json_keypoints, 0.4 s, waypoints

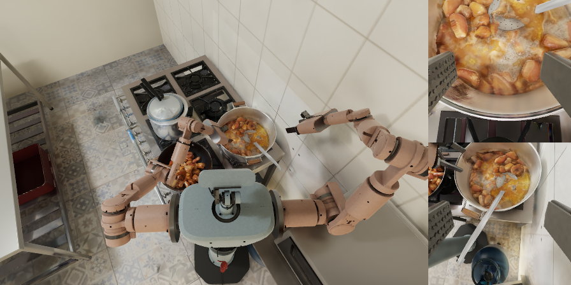R 417 -356 466, 42 38 -83, 55 -83 -10, 82. L 545 -49 202, 33 -50 -80, -88 -48 -6, 76. Camera -199 32 1391, 51 0 -86, -3 -100 -2
{"right": {"points": [367.0, -401.5, 565.3, 389.2, -313.9, 471.4, 445.5, -398.3, 461.3]}, "left": {"points": [505.5, 10.3, 298.1, 502.9, -72.4, 198.9, 586.7, -26.3, 204.6]}}

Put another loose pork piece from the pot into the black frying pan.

{"left": {"points": [510.9, -13.8, 296.3, 507.4, -99.9, 200.0, 591.9, -54.3, 204.1]}}
